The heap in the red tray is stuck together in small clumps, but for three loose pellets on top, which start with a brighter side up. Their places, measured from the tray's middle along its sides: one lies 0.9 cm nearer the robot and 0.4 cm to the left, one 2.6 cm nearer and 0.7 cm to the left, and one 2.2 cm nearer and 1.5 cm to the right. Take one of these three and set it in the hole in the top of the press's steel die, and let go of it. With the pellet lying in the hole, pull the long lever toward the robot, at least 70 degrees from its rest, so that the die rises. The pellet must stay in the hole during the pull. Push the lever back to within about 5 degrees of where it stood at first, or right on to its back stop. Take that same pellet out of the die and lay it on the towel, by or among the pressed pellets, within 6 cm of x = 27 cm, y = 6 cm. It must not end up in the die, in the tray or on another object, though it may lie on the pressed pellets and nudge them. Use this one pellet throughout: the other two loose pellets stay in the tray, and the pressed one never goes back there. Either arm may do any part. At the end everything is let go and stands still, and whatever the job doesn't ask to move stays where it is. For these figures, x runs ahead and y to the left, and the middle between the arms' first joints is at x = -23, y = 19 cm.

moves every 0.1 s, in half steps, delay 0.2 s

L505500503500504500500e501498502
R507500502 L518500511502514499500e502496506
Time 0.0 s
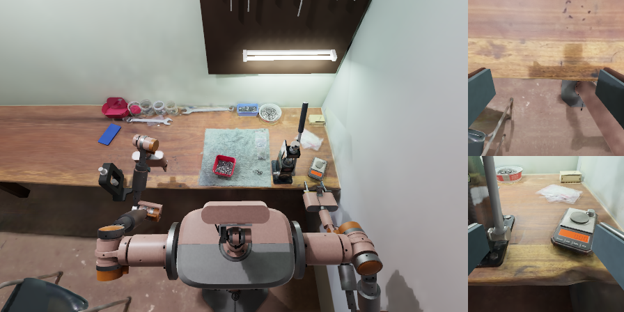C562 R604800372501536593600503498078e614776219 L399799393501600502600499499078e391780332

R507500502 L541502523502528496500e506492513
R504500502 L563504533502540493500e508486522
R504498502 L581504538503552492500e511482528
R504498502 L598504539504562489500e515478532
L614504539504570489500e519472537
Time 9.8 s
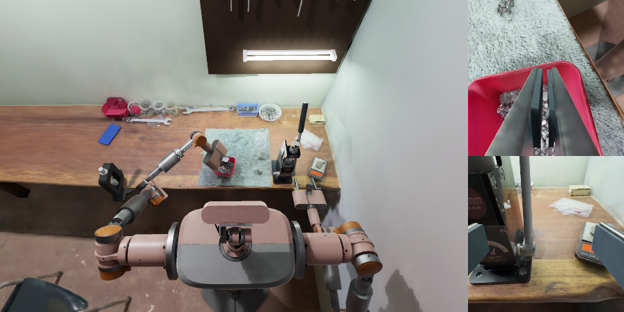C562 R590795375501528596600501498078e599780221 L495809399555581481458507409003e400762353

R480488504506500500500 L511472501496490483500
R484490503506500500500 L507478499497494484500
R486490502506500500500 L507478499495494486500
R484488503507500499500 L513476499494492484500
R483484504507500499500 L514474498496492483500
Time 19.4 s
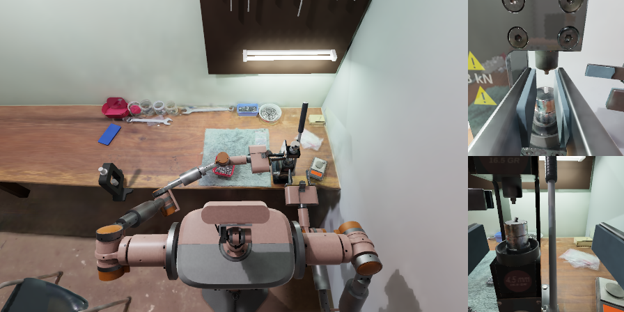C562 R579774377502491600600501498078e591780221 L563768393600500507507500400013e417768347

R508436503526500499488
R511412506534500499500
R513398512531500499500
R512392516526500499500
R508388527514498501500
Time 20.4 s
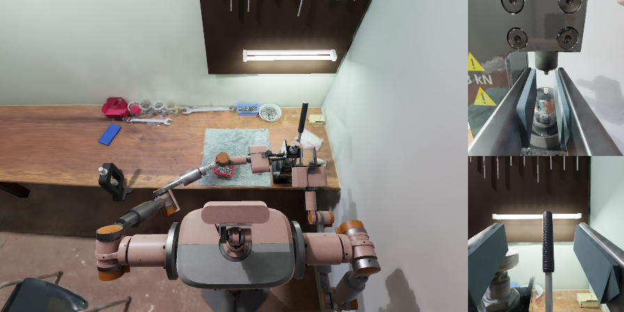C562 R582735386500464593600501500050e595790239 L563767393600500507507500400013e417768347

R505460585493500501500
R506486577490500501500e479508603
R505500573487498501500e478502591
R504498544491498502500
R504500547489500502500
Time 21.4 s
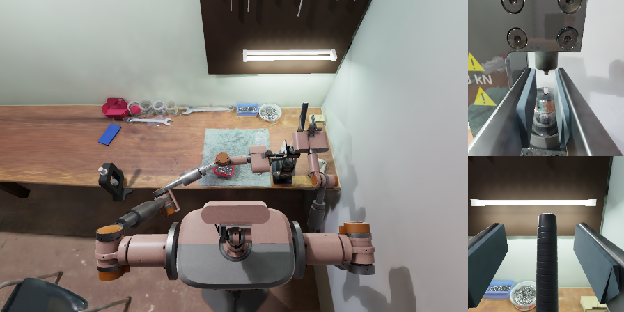C562 R584725423499485599600500501050e588796292 L563767393600500507507500400013e417768347

R502504551489500499500
R501502541490500501500
R501504534493500501500e520490538
R500502527496500501500e526492530
R500504521496500498500
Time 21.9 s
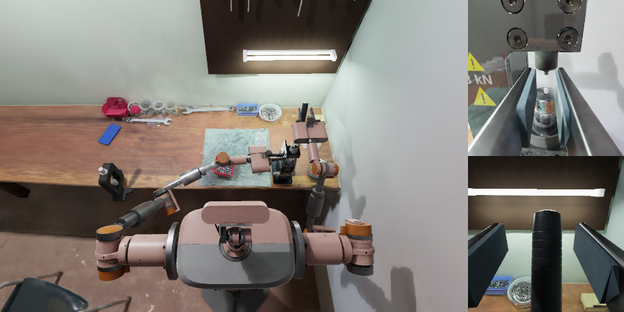C562 R585726434499495600600501501050e588793304 L563767393600500507507500400013e417768347

R499504517
R499502514497500500500
R501502513e514494517
R501502513497500500500e520494517
R501502513
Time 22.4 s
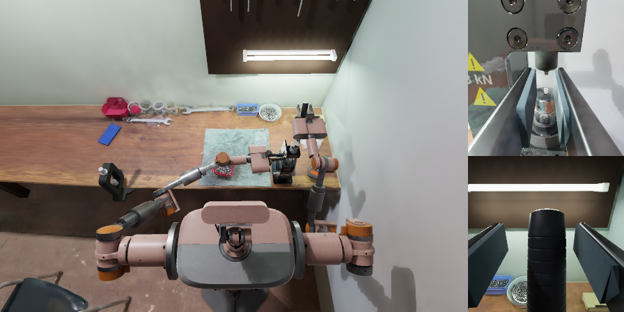C562 R585727438499497600600501501050e590791309 L563767393600500507507500400013e417768347

R501500510497500500500
R500502506
hold
hold
hold
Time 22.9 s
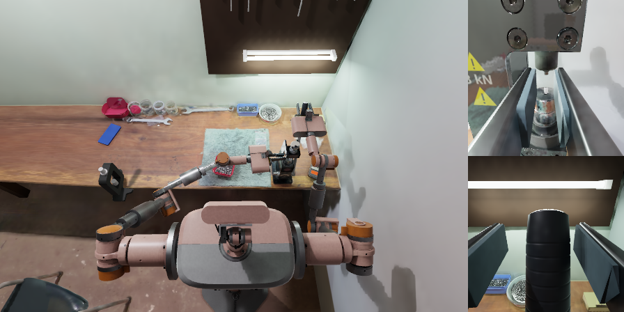C562 R585728441499500600600501501050e592790312 L563767393600500507507500400013e417768347

hold
R506500500500500500495
R508500501500500500495
R506500500500500500490
R502500499500500500490
R500500500500500500490
R500500500500500500490
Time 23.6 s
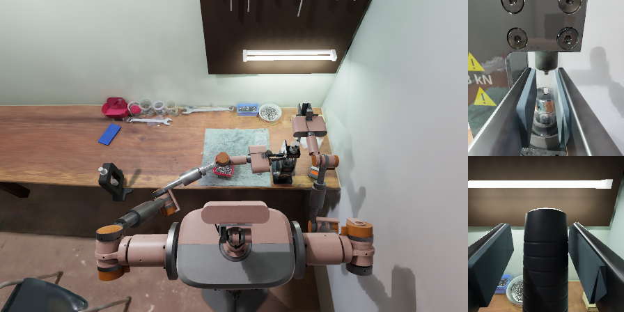C562 R585728441499500600600500501040e593790312 L563767393600500507507500400013e417768347

R502500499500500500490
R500500500500500500490
R500500500500500500490
R500500500499500498495
R500490479506500498495
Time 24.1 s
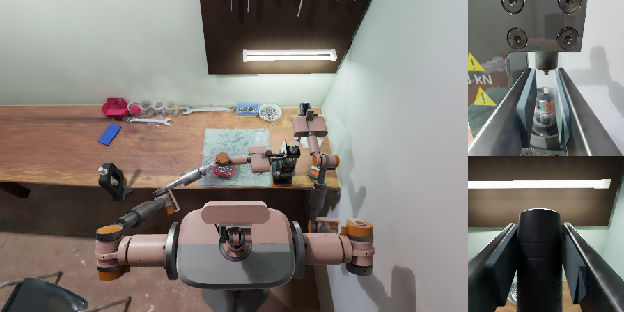C562 R586728441500500600600501500028e593790312 L563767393600500507507500400013e417768347

R500480457513500499495
R498476440517500498505
R500476433520500499500
R501476431520500499500
R500486457511500498500
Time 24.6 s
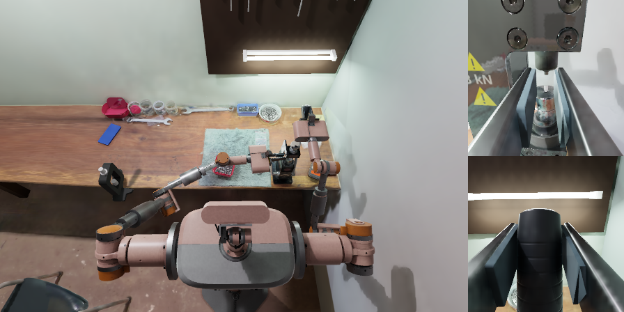C562 R586725434500493600600501500028e594793306 L563767393600500507507500400013e417768347

R500490455511502498500
R500486439517502498500
R501484428520500499500
R499492456511500498500
R500494455511500498500
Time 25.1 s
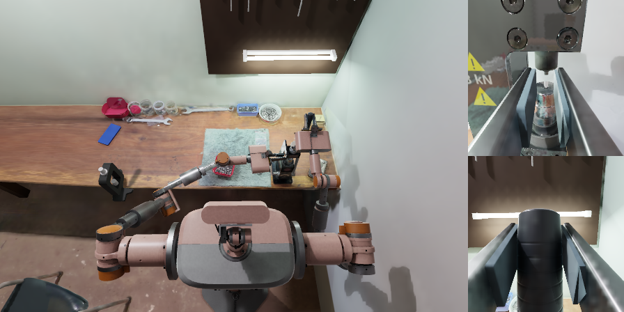C562 R586720418500476597600502500027e596797288 L563767393600500507507500400013e417768347

R500492439517500498500
R499492426520500499500
R500496455511502498500
R500500455511502498500
R501500438517500498500
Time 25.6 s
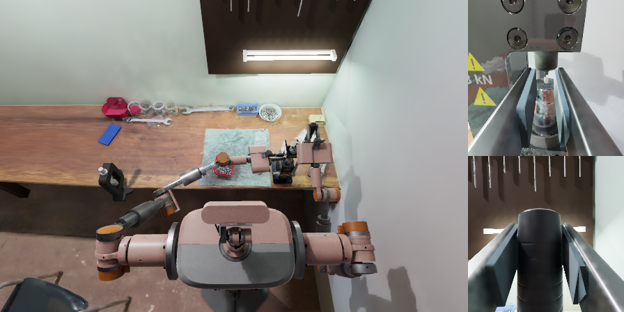C562 R586717404500463593600502501027e598797270 L563767393600500507507500400013e417768347

R501500425519500497500
R500502455510500499500
R499504456510502499500
R500506439517502498500
R499508426520502499500
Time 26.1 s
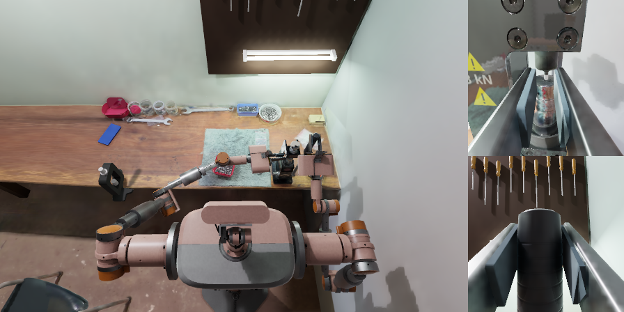C562 R586717390500451587600502501027e599795254 L563767393600500507507500400013e417768347

R500506455511500498500
R499510456511500498500e521482458
R498514440516500500500
R499516429518500500500
R500510457511500498500
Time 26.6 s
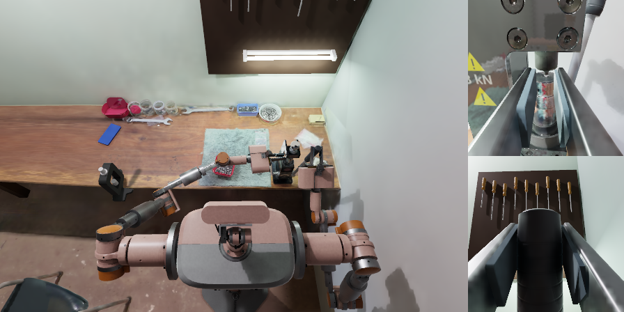C562 R586719375500440580600502501027e600790239 L563767393600500507507500400013e417768347

R500514457511500498500
R501520441516502500500
R501524431518502500500
R500514457513502499500e514486480
R500518460513502499500e517490486
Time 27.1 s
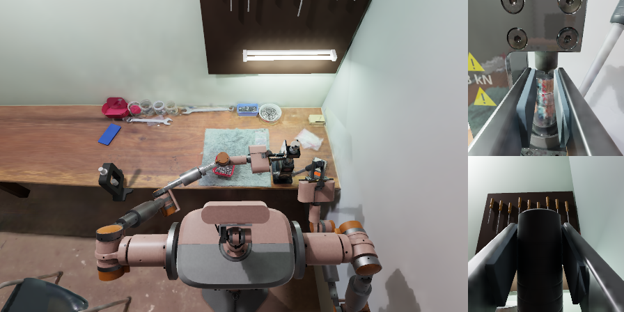C562 R586723361500429570600501501027e603784228 L563767393600500507507500400013e417768347

R500524445517500498500
R500530433520500499500
R500520460510500499500
R500522460510502499500
R501530446517502498500
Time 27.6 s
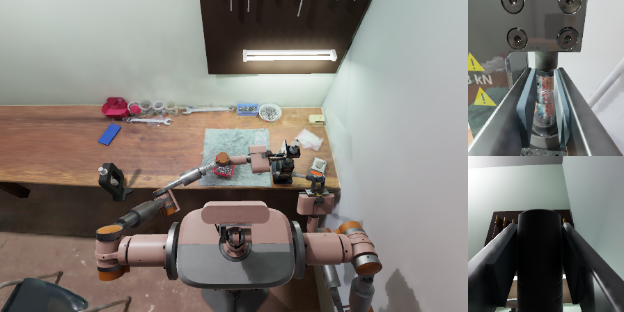C562 R586728347500420560600501501027e605781223 L563767393600500507507500400013e417768347

R501538438520502499500
R500522463513502499500
R501524465513502499500
R501536449517502498500
R500544442520502499500
